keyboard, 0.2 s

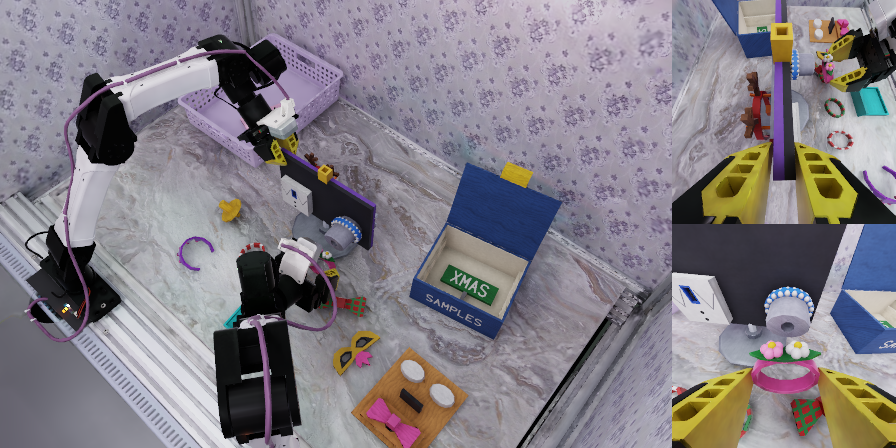R -41 969 564, 55 40 74, 82 -7 -57, 60. L -105 882 767, 52 71 -47, -65 -3 -76, 18. Camera 1057, 0 82 57, 100 1 0

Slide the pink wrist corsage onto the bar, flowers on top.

R> r2 w2 x40 L> x1
